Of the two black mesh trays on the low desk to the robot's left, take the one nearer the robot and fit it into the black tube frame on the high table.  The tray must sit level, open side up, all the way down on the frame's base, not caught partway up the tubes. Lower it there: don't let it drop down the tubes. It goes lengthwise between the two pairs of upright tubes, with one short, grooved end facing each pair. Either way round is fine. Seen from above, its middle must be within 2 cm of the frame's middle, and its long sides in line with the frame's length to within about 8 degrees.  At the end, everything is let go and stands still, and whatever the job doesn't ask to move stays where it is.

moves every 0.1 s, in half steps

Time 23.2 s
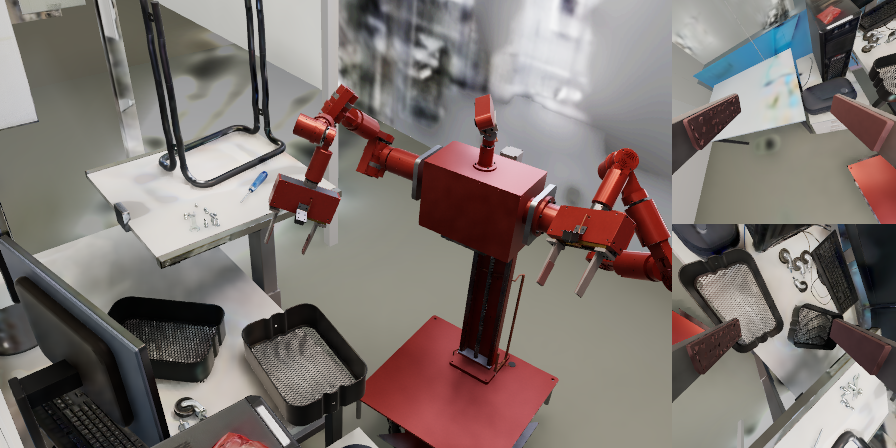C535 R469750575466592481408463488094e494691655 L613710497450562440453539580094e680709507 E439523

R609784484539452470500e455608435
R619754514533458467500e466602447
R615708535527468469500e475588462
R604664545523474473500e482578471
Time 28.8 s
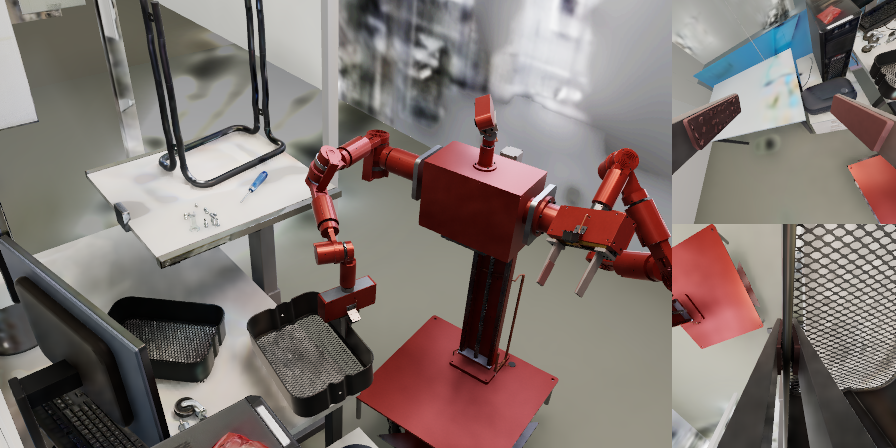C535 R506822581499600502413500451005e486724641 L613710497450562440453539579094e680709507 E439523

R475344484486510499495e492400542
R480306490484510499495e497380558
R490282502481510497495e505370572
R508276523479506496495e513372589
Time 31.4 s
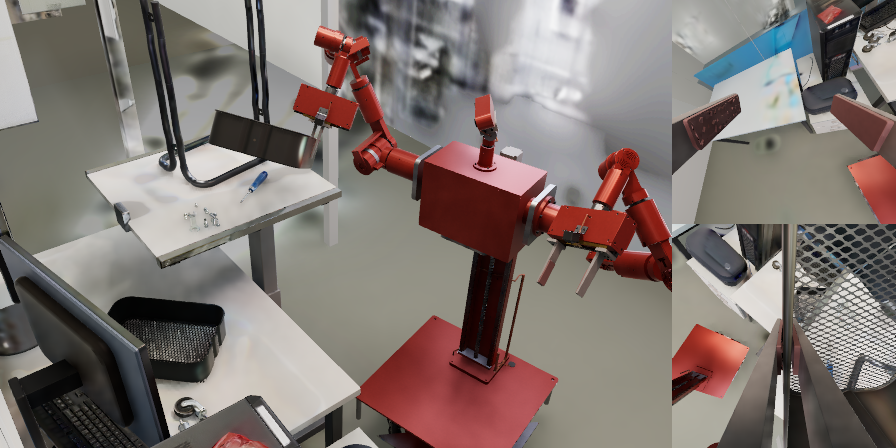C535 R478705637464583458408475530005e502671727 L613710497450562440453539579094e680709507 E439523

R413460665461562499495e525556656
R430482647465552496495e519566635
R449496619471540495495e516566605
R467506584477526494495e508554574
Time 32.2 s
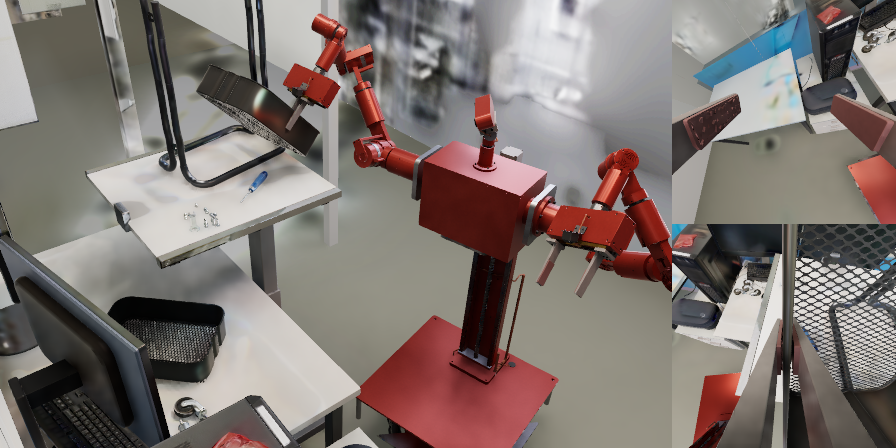C535 R463703670449573454429494570005e506687758 L613710497450562440453539580094e680709506 E439523

hold
hold
hold
hold
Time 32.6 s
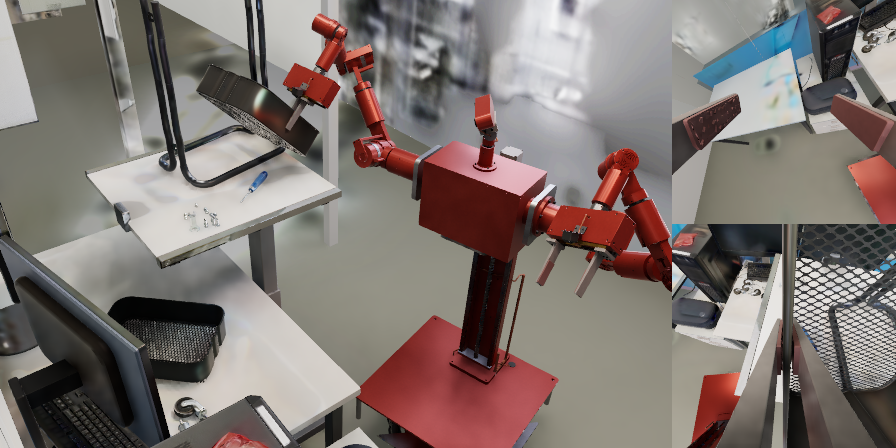C535 R463703670449573454428493569005e506687758 L613710497450562440453539580094e680709506 E439523

hold
R489502508
R481506516
R479506518
R479504518
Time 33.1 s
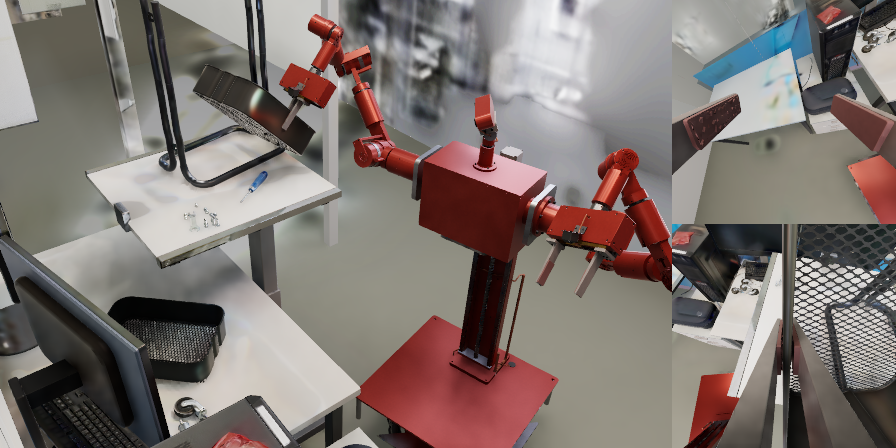C535 R459704673449573454428493569005e505690759 L613710497450562440453539580094e680709506 E439523

R479506518498500498495
R479506516
R486504511
R486502513
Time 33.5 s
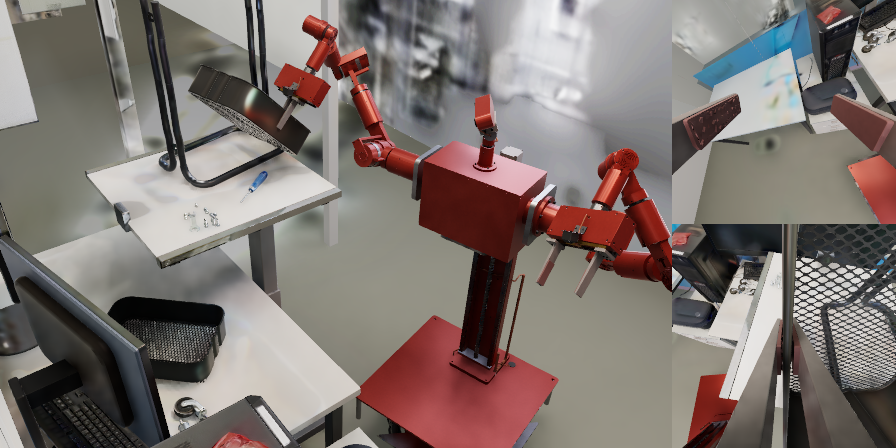C535 R455705676449572453428494569005e503693761 L613710497450562440453539580094e680709506 E439523

R481500518
R477500519
R479500518
R479502518
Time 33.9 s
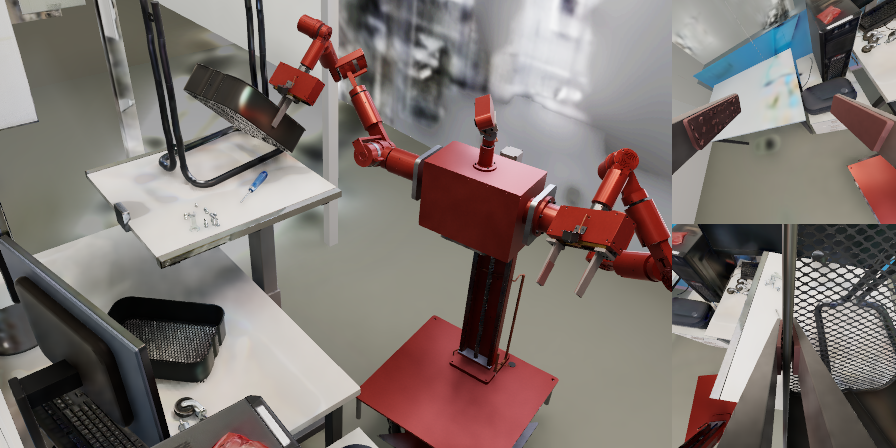C535 R451705680449572453428494569005e501695762 L613710497450562440453539580094e680709506 E439523

R479502518
R479500518
R479500518
R479502518
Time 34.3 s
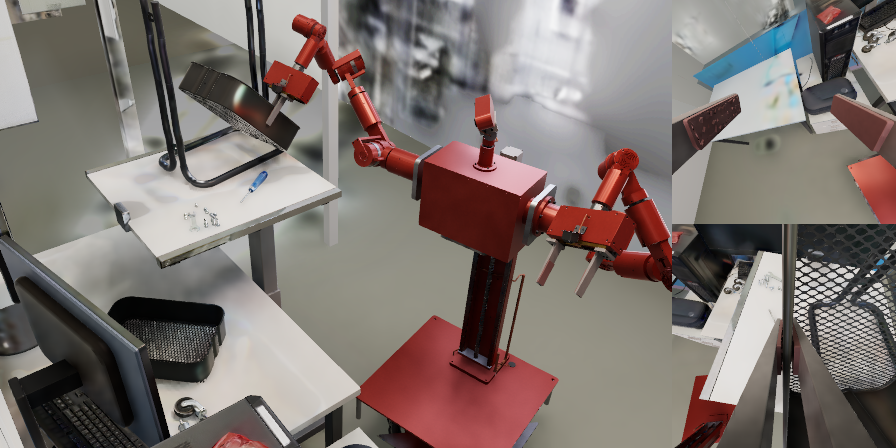C535 R446705684449572454428494569005e500697763 L613710497450562440453539580094e680709506 E439523

R479502518
R479500518
R479500518
R481502518
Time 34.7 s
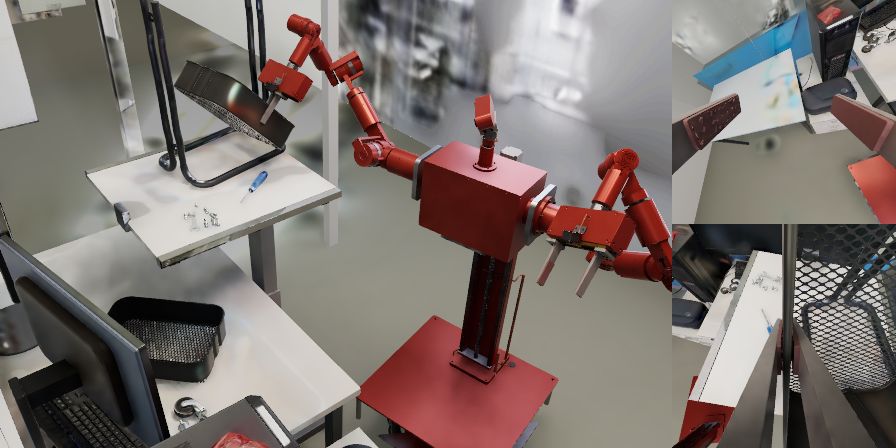C535 R442706688449572454428494569005e499699764 L613710497450562440453539580094e680709506 E439523

R479502518
R479500518
R479500518
R481502516
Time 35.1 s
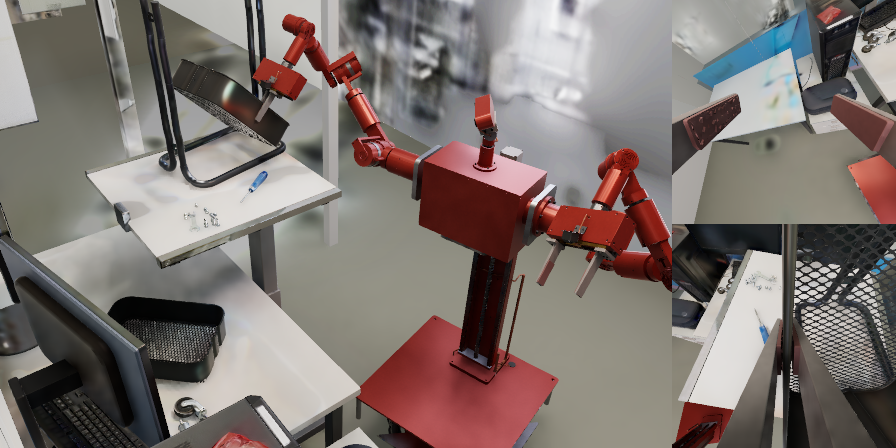C535 R437706692449572454428494569005e497701765 L613710497450562440453539580094e680709506 E439523

R479502516
R479500518
R479500518
R479500518
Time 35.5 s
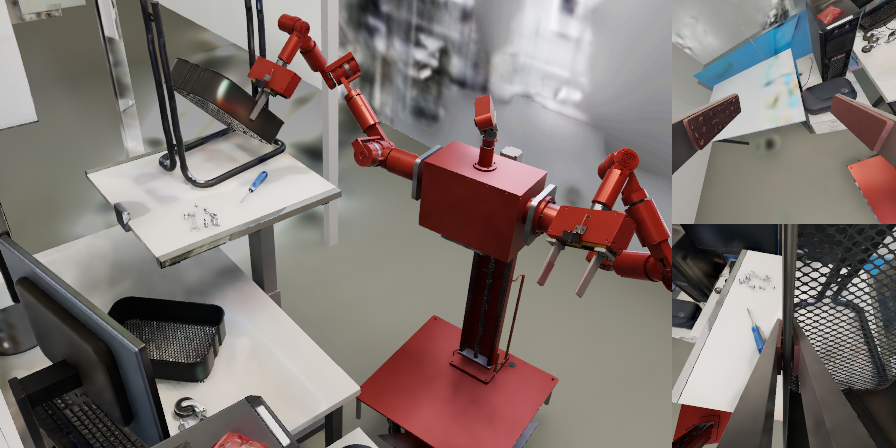C535 R433706695449572453428494569005e496702765 L613710497450562440453539580094e680709506 E439523

R481502518
R479502518
R479500516
R481502516505498495495
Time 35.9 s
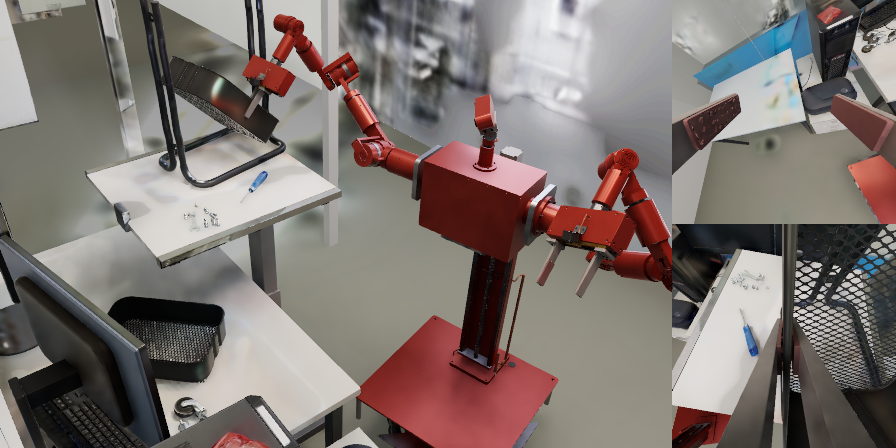C535 R428707700450573454428494569005e495702764 L613710497450562440453539580094e680709506 E439523

R483504516509498492495
R490506510514500487495
R495508505517502484495
R498510500517502484495
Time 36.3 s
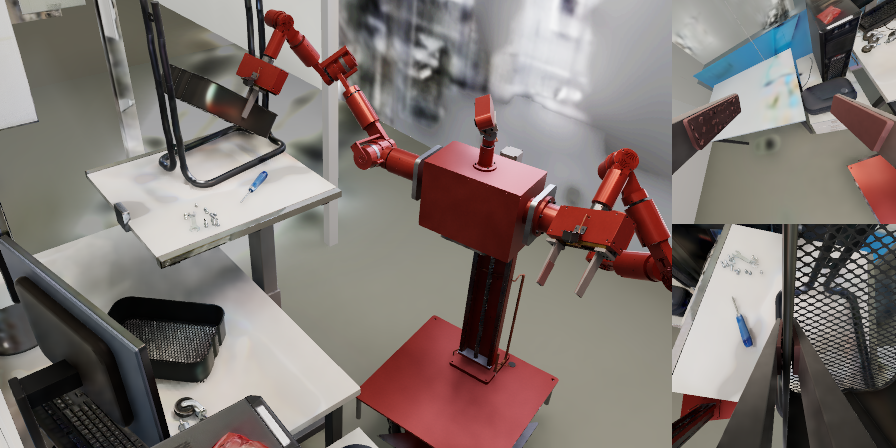C535 R426708702457582462428494569005e494695758 L613710497450562440453539580094e680709506 E439523

R502508498517500484495
R502506500517500484495
R502508500517500484495
R502508500517500484495
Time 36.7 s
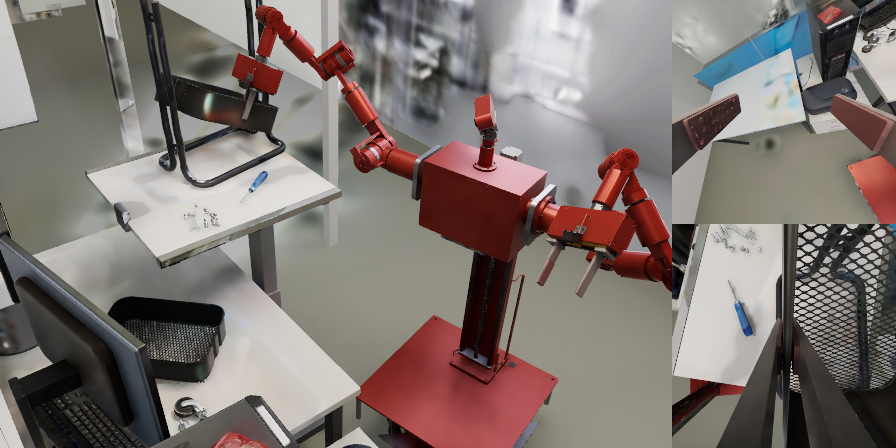C535 R427710702467590473426493567005e491687747 L613710497450562440453539579094e680709506 E439523

R502510500517500484495
R502508500517502485495
R500510500519502484495
R500510502519502484495
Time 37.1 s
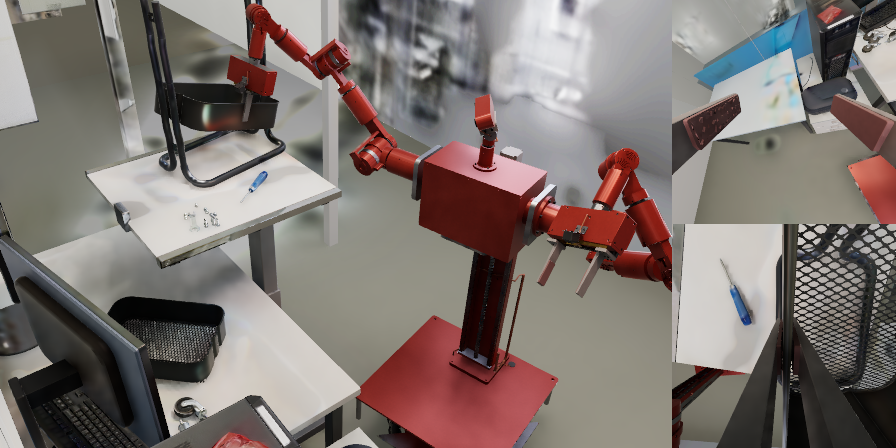C535 R427712702478596486425492566005e488682735 L613710497450562440453539579094e680709507 E439523

R502512500517502485495
R502514500517502485495
R502516500517504485495
R502520500516504487495
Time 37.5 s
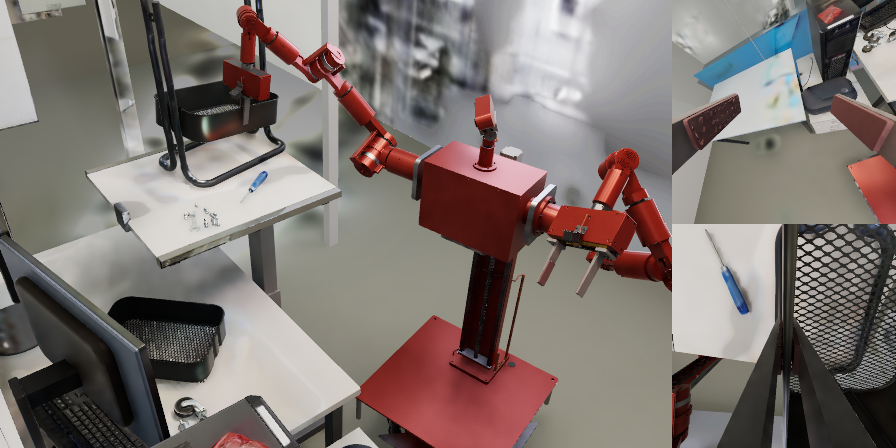C535 R427715702488599498424492565005e483680724 L613710497450562440453539579094e680709507 E439523

R502524500514504487495
R500526500510502490495
R500528500509502492495
R502528502507504495495
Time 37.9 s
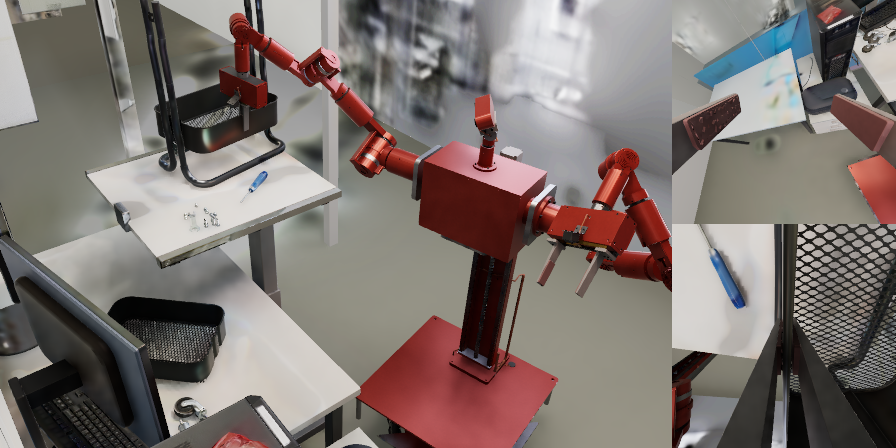C535 R427720702495600506424492564005e481681720 L613710497450562440453539579094e680709507 E439523

R502528502503504495495
R500526500502504498495
R500524500
R502524500
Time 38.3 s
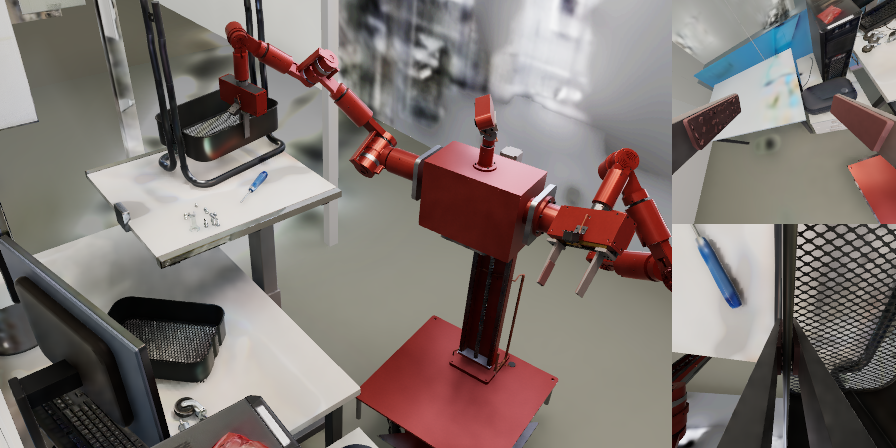C535 R427726702496600508423492564005e480683723 L613710497450562440453539579094e680709507 E439523

R500524500
R500524500
R500520502
R502518502
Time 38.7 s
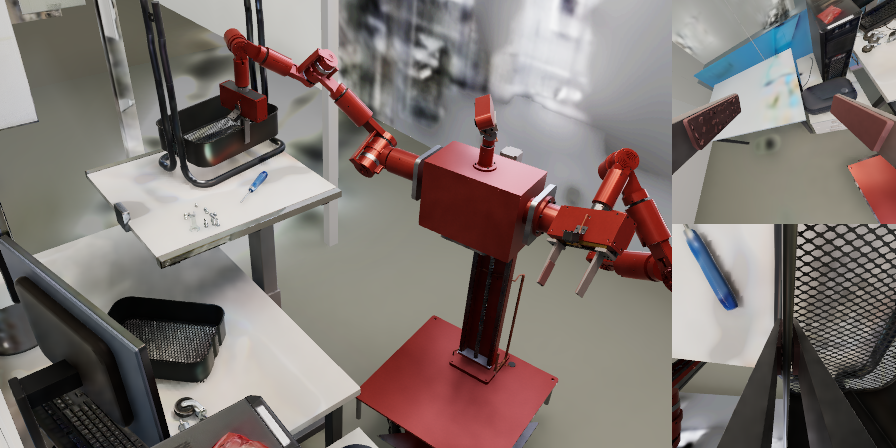C535 R427731702496600507423492564005e480685727 L613710497450562440453539579094e680709507 E439523

R502516500
R502514500
R500514500
R500512500
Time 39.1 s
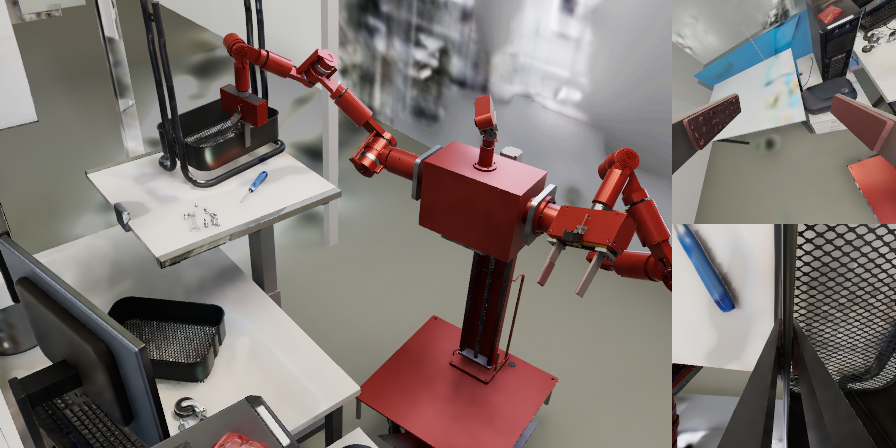C535 R427734702496600507424492564005e479686730 L613710497450562440453539579094e680709507 E439523

R502510502
R502510502
R500508500
R500508500
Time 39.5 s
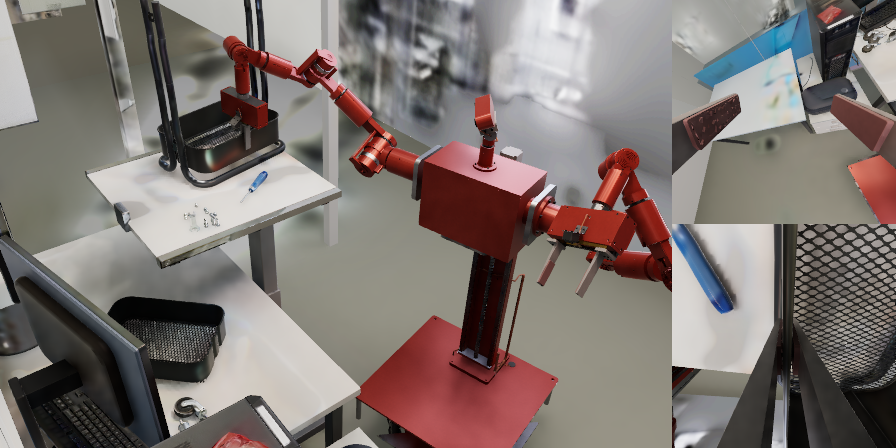C535 R427736702496600507424492564005e479687731 L613710497450562440453539579094e680709507 E439523

R502508500
R502506500
R500506502
R500506502
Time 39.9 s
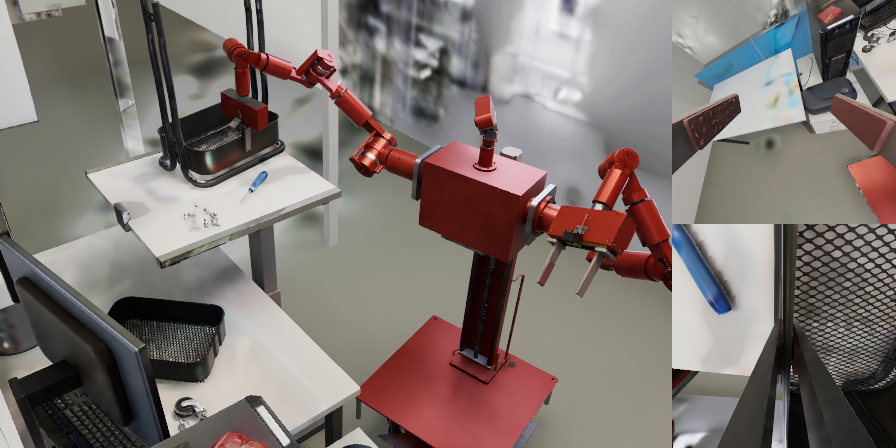C535 R427737702496600507424492564005e479687732 L613710497450562440453539579094e680709507 E439523

R502506500
R502506500
R502506500
R500508500
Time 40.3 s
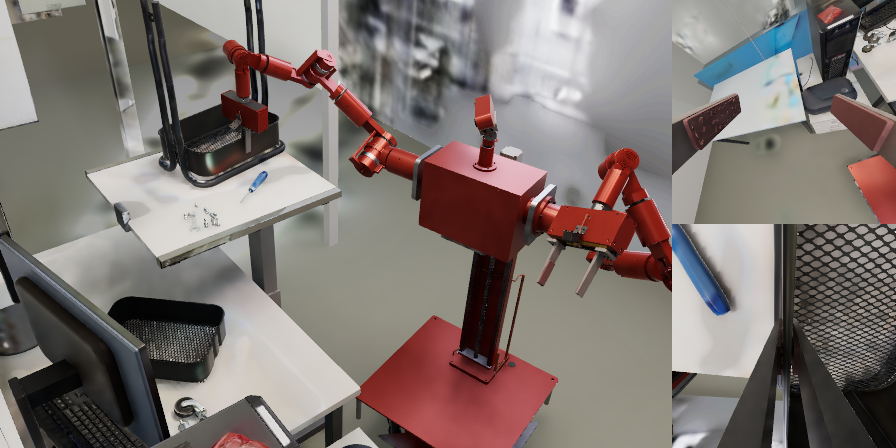C535 R427739702496600507424492564005e479688733 L613710497450562440453539579094e680709507 E439523

R500508500
R502506502
R502504502
hold
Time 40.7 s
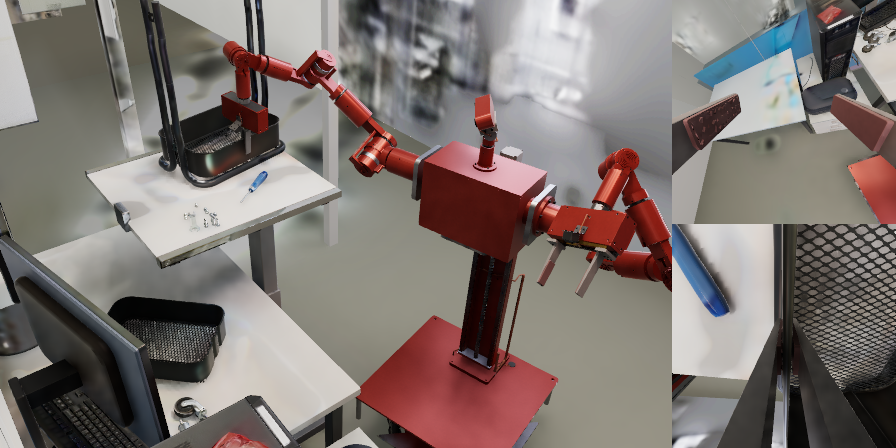C535 R427740702496600507424492565005e479688734 L613710497450562440453539579094e680709507 E439523

hold
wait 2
R500500500502502498530
R500500500502502498530
R500500500500502500518
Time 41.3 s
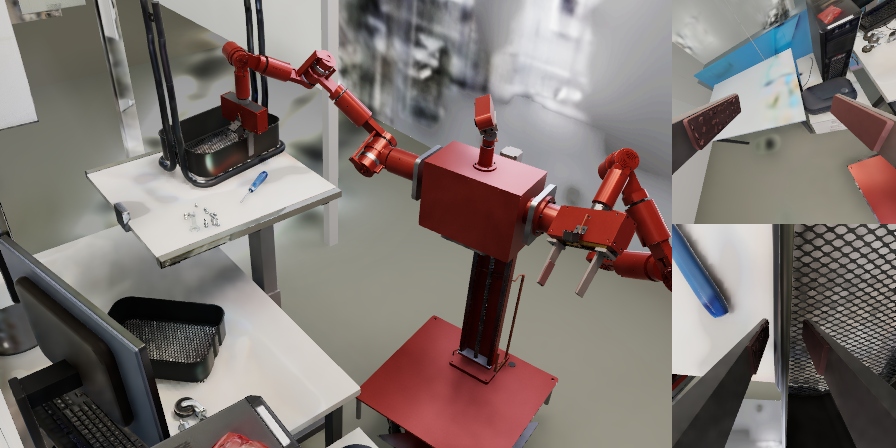C535 R427740702496600507424492565034e479688733 L613710497450562440453539579094e680709507 E439523

hold
hold
hold
R500486500500500500505
R500474500500500500505
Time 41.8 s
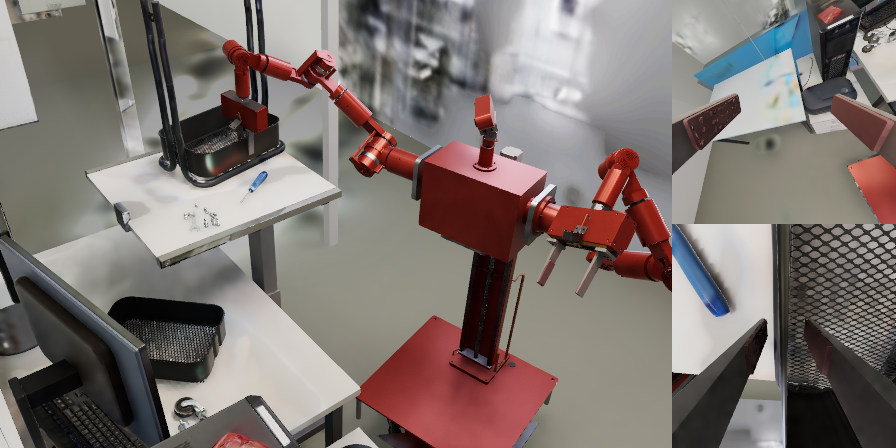C535 R427738702496600507425492565038e479687732 L613710497450562440453539579094e680709507 E439523

R500472500
R500472500
R500472498
R500472498
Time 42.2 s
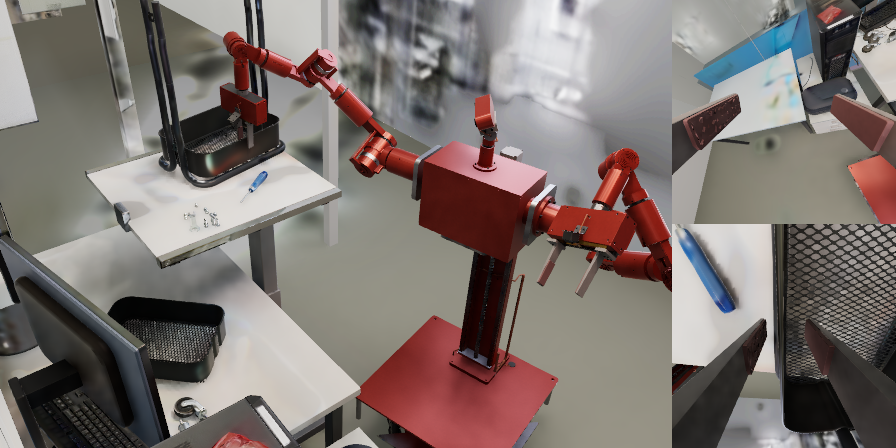C535 R427732702496600507425492565039e479685728 L613710497450562440453539579094e680709507 E439523

R500472500
R502474500
R506476501500500502510
R509474502498500502510
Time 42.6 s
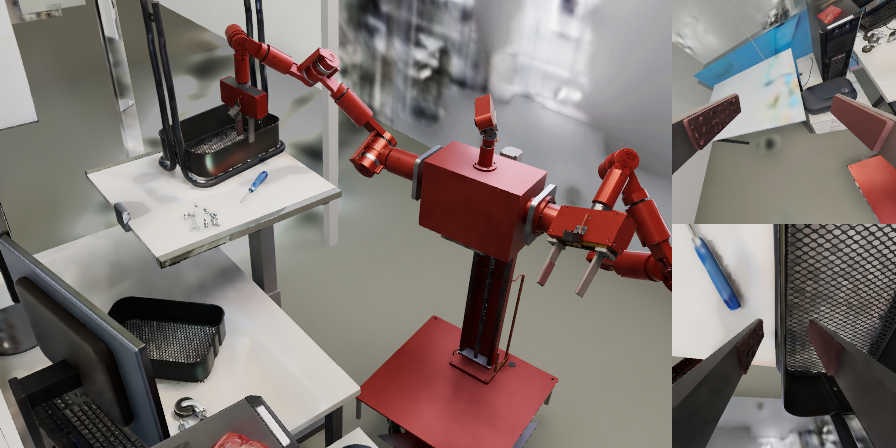C535 R428727702495600507424492565047e480683725 L613710497450562440453539579094e680709507 E439523

R509474504496500503500
R511474504496500503500
R511474504496500503500
R511474504496500503500
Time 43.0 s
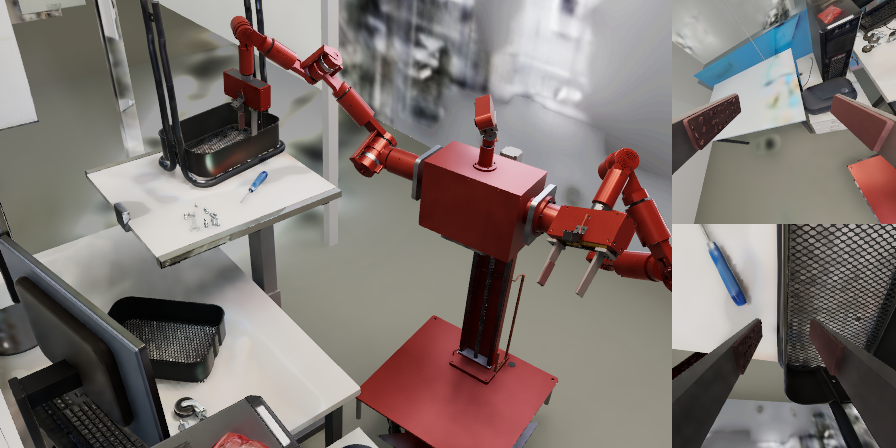C535 R430721703494600504425492565049e483681726 L613710497450562440453539579094e680709507 E439523

R511474504496500503500
R514476501495500505500
R516480499493500505500
R518480499493500505500
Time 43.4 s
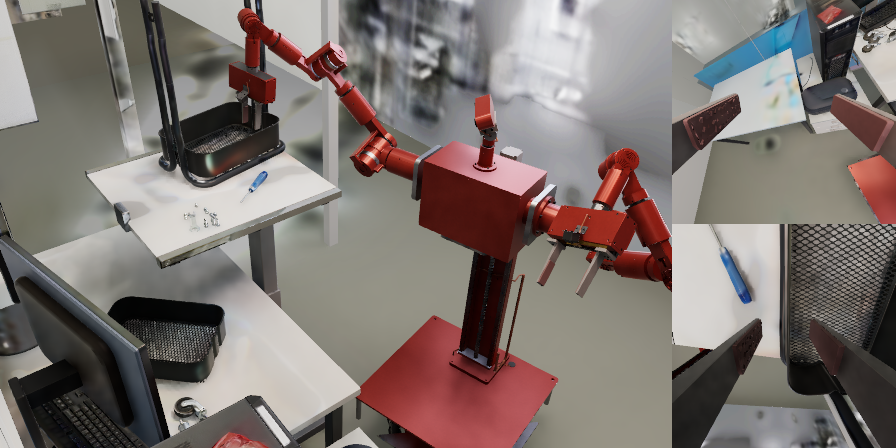C535 R433716703490600501425492566049e486680728 L613710497450562440453539579094e680709507 E439523

R520478498493500507500
R520478498493500507500
R518480499493500505500
R520480496493500505500
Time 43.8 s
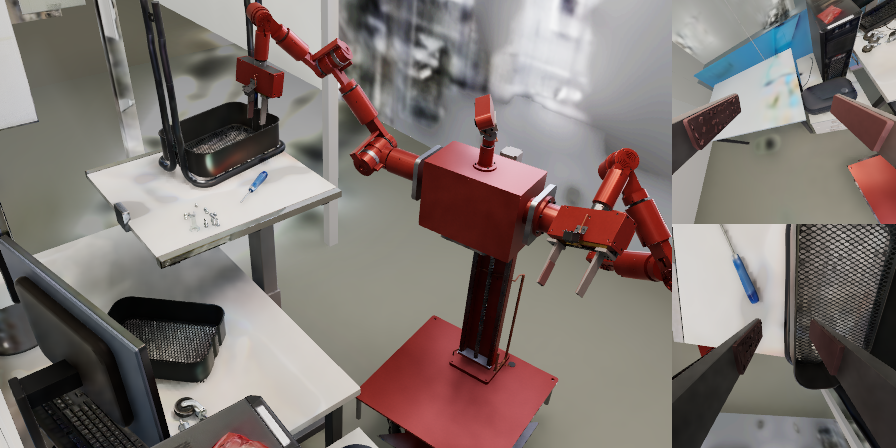C535 R437712703486599496426492566049e490679733 L613710497450562440453539579094e680709507 E439523

R520480496495500505500
R510488500
hold
hold
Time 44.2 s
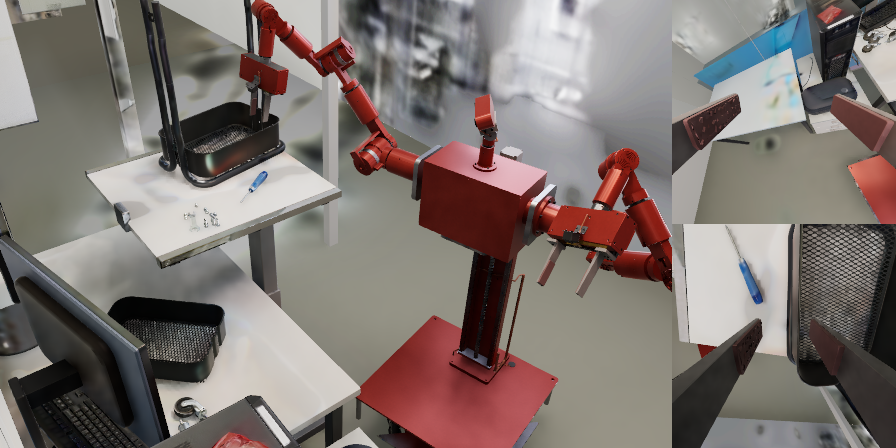C535 R439710703484598494426492566049e491679734 L613710497450562440453539579094e680709507 E439523

hold
hold
hold
hold
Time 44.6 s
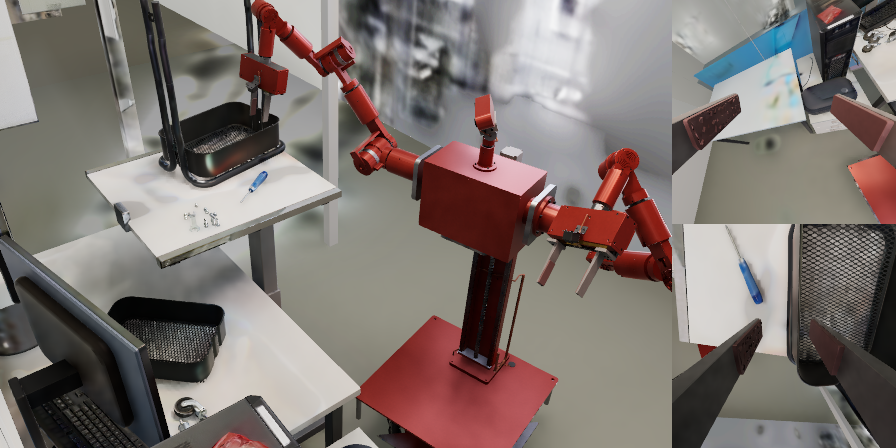C535 R439710703484598494426492566049e491679734 L613710497450562440453539579094e680709507 E439523

hold
hold
hold
hold
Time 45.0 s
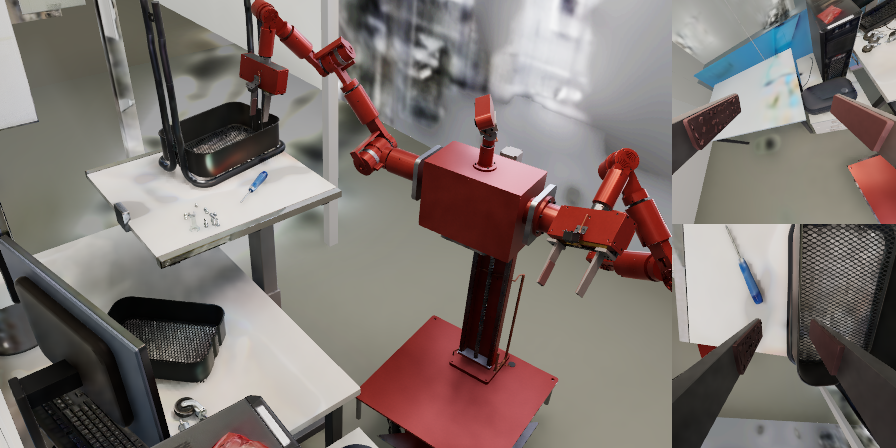C535 R439710703484598494426492566049e491679734 L613710497450562440453539579094e680709507 E439523

hold
hold
hold
hold
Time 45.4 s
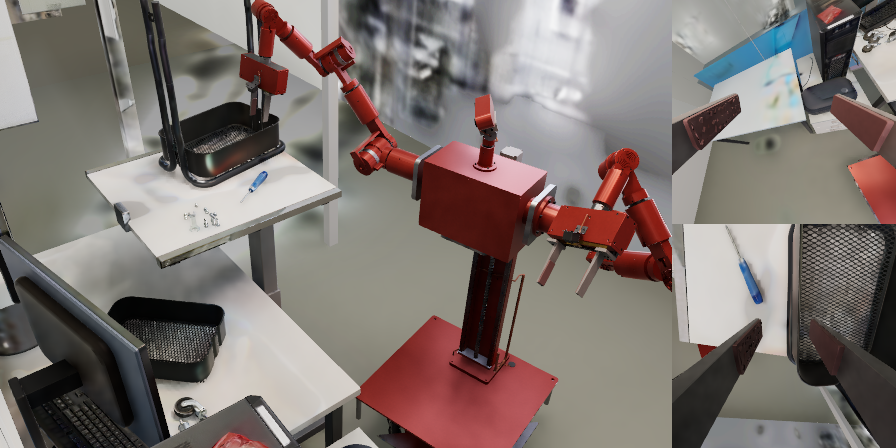C535 R439710703484598494426492566049e491679734 L613710497450562440453539579094e680709507 E439523

done
